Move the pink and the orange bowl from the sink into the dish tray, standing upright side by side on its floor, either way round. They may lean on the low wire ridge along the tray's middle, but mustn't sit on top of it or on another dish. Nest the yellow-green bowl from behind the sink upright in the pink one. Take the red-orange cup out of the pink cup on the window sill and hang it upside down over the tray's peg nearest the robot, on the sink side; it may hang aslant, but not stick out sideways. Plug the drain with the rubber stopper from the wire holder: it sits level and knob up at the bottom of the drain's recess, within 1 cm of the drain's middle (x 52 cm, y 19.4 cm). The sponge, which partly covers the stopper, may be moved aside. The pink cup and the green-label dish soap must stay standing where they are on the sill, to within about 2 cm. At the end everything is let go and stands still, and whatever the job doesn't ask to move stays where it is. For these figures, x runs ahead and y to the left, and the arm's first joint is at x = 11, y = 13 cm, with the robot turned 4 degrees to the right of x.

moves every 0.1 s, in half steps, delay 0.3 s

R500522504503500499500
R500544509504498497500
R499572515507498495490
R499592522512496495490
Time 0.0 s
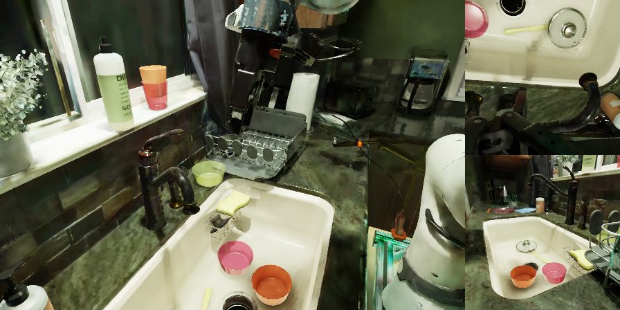C526 R502552370477596486476480405089e630487337

R498598524515494494493
R499600527515494494493
R501600528515494494493
R502600530515492494500
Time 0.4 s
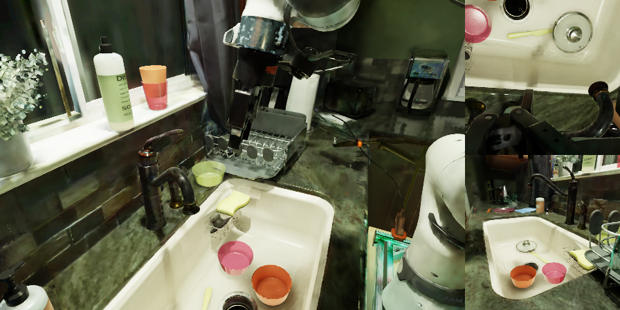C526 R501564372480597489476484404077e627486338

R503574524514494496500
R502574526514494496494
R501576528514494496494
R502588530514494496500
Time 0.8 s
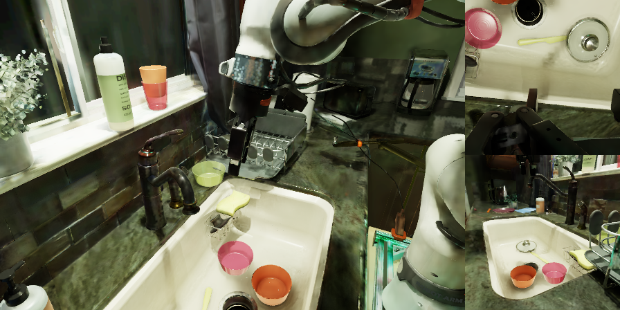C526 R501578374484598493477489403070e622485339

R504570527512494495500
R504576527512494495493
R501578528514494496493
R499588531516494495495
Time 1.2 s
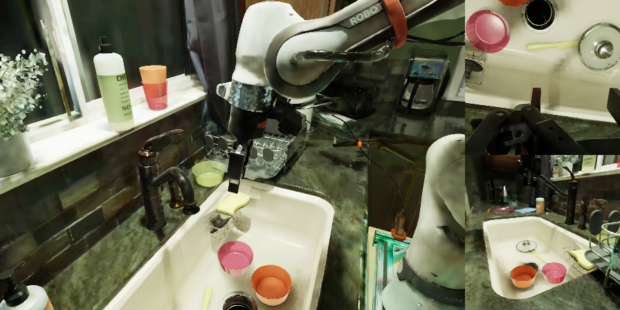C526 R501589377486599497478494403064e616483341

R502572526512494495500
R502576526512496495493
R499578527512496495493
R500588530514496496495
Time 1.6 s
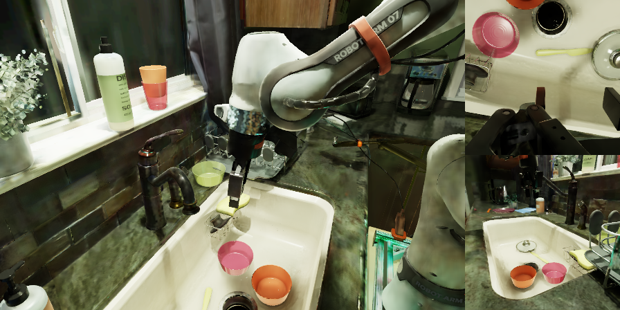C526 R501599379488599501480499402058e610482343

R501570523511498497500
R499576522512498495493
R498580524512498495493
R497590526512498495500
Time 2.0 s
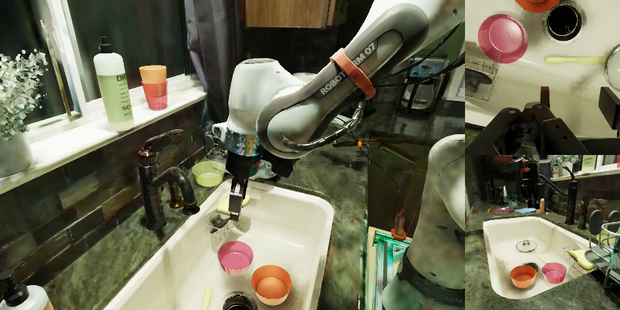C526 R502612382491599505483504401050e600482346

R498572520509500496500
R498576520509500496494
R496580520511500497494
R494588524511500497500
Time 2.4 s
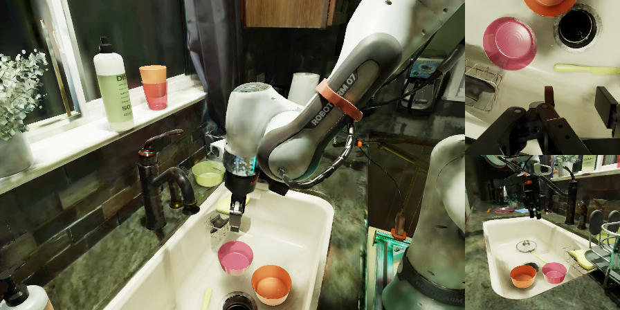C526 R502622385494599510485509401044e592483349

R492570519508500498500
R490574519506500497495
R487578525508500498495
R486588531511500497500
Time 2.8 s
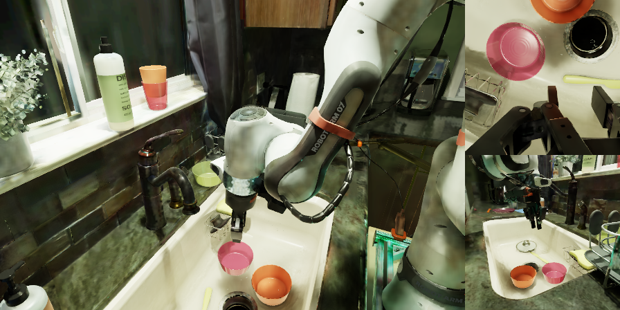C526 R503634387496599515487514402037e580485355

R487572525508500498500
R486576522506500497500
R485570519506500497500
R485566519508500498500
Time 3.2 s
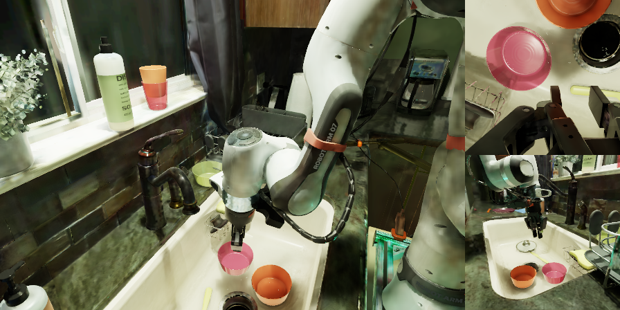C526 R503644390498598519489519402033e571489361

R486560517507500499500
R487550516507500499500
R488540514
R488532514
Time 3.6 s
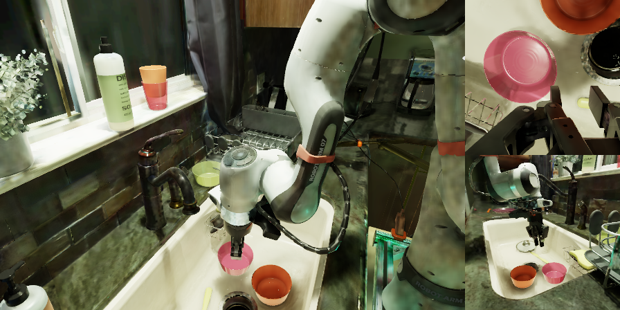C526 R503653392501598521490521403033e562494364

R489526512504500500500
R490522510
R490520510
R491520509506500501500
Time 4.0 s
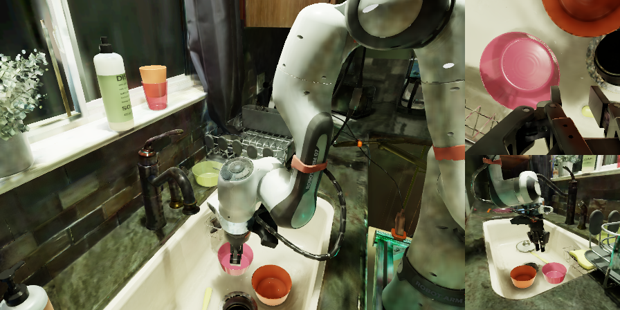C526 R503659394502597523491523403033e556499366

R491518509
R492514507
R491508504
R493502505
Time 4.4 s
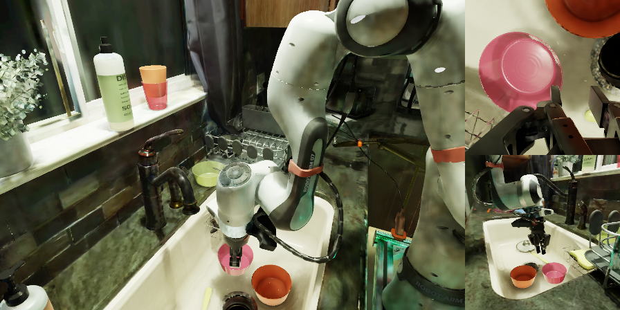C526 R503662394503597525491525404033e553501366

R493500505
R493498505
R495498502
R497500501
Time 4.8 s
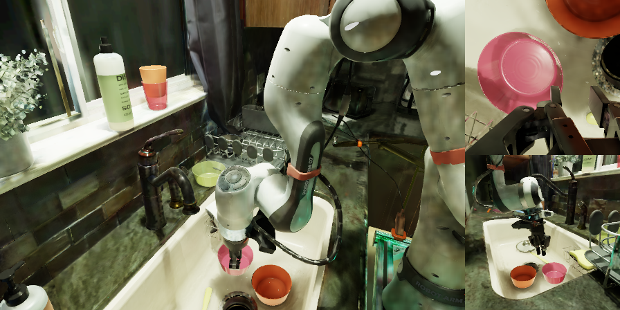C526 R502663395503597525491525404033e552502365

hold
hold
hold
hold
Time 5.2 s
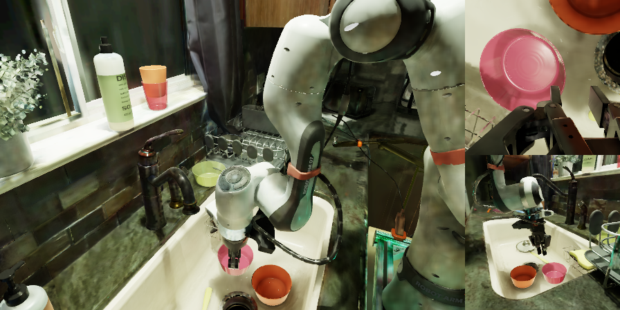C526 R502663395502597526491526404033e552502365

hold
R499520506
R498540512502500501500
R497568519504500500500
R497590523
R494582519
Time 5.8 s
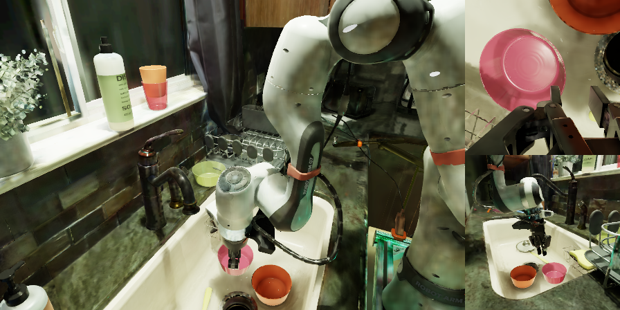C526 R502665396501596526491526404033e549505365

R491580520504500500500
R489574521
R490564519
R490558518
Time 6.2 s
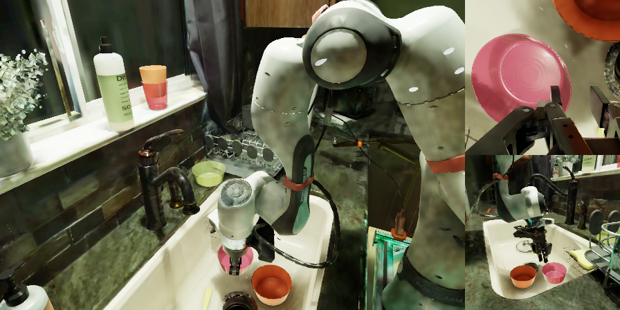C526 R502675398501596528491528404033e542512364

R492546514
R494534511
R494520506
R494508503
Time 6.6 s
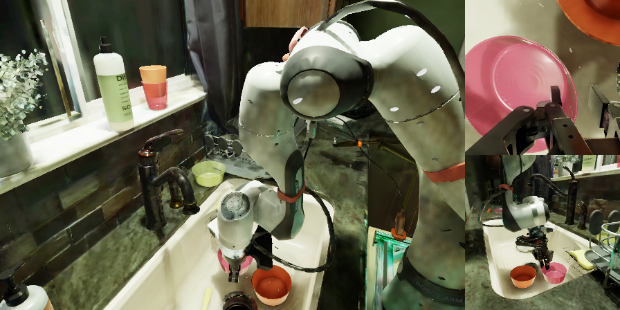C526 R502684401501596529491529405033e534520362

R496498500502500501468
R496492498502500501468
R499492497500500500472
R500492496500500500482
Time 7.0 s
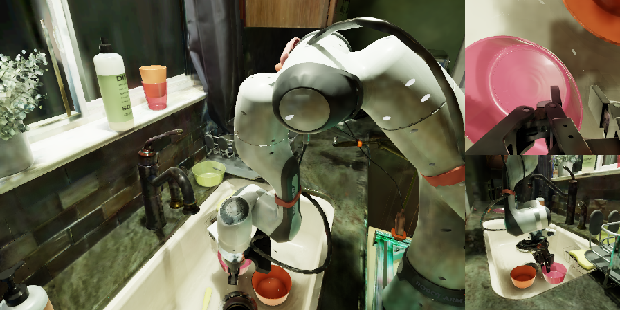C526 R501686402501596529491529405029e533523362

R502492496500500500493
R502492496
R507474490
R515458485
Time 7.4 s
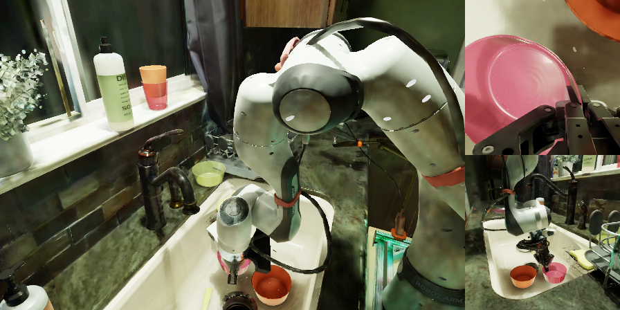C526 R501685402501595530491530405004e533523361

R527426476
R537398470
R545370467
R549352468
R545346472
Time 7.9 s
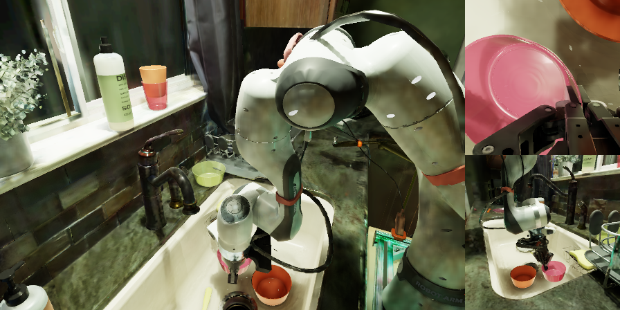C526 R502679399500596529490529405004e535519361

R500500500500500500495
R500500500
hold
hold
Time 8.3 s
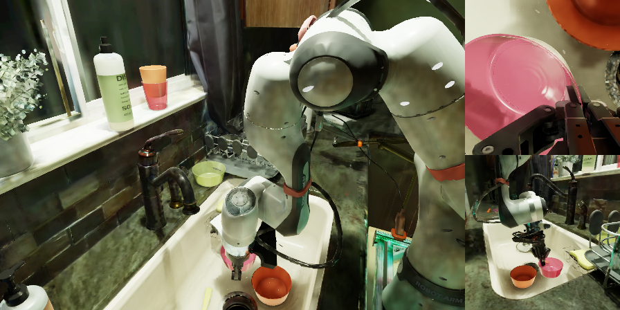C526 R503676397500596528490528405004e538514360

hold
Re502500508
Re502500508
hold
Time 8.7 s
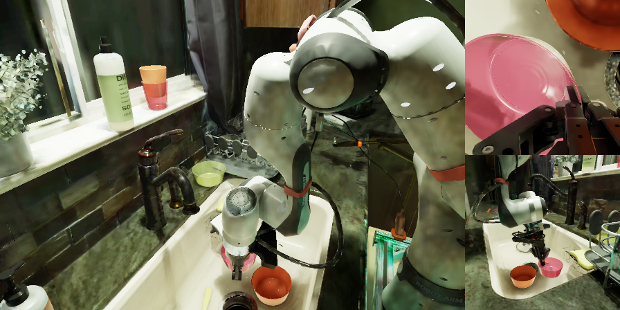C526 R504677398499596529491528405004e538515359

hold
hold
hold
hold
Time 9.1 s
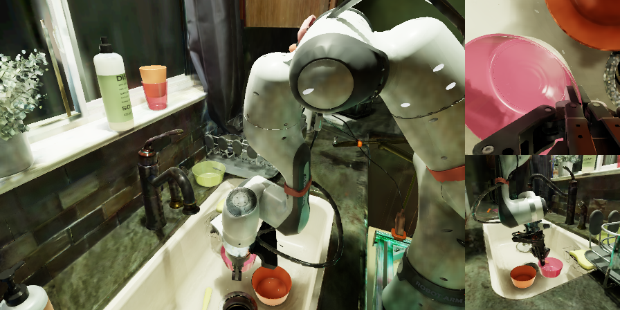C526 R503677397499596529491529405004e538515359

hold
hold
hold
hold
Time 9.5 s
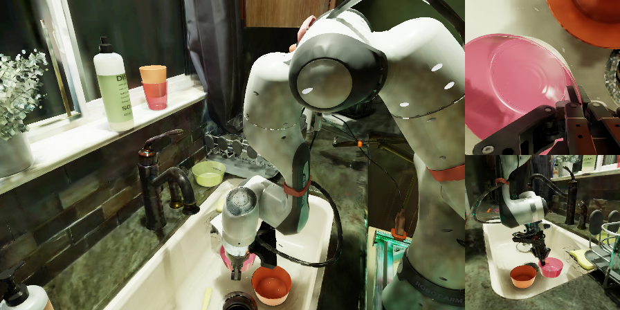C526 R503677398499596528490528404004e538515360

hold
hold
hold
hold
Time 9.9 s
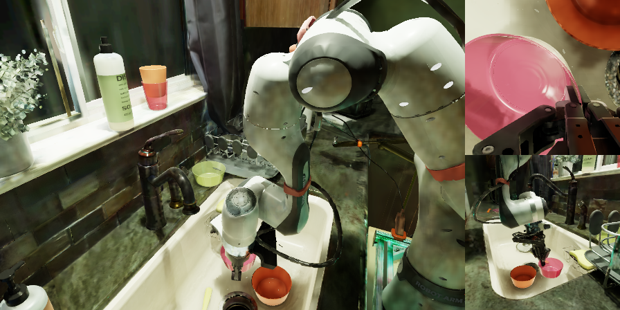C526 R503677398499596529491528405004e538515360

R513492493
R524486486
R531464480
R535444478
R529416477
R526392482
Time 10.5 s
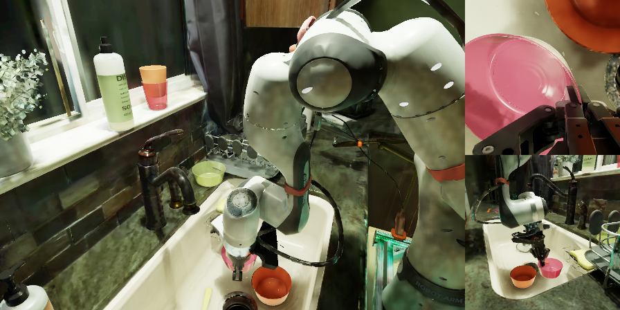C526 R505676397500596529491529405004e540512360

R521372486
R521360486
R525370488
R527386487
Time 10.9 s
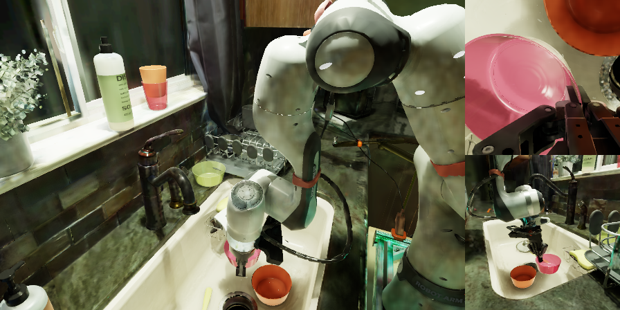C526 R506667396499595530490530405004e547505360

R527424487
R526458487495498497497
R521484486495498497497
R518496487495498497497
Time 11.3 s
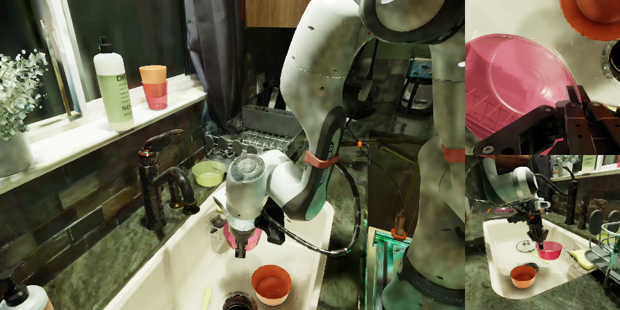C526 R506650396499595531490530405004e562494360

R513500489
R509500491
R507498495
R505496496
